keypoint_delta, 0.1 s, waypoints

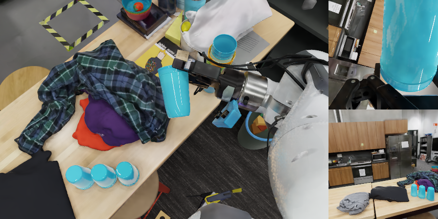R 23 518 331, -95 -10 29, 0 -94 -33, 73. Camera 909, 0 92 39, 100 0 0

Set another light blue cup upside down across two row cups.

R469507476496482463496553512
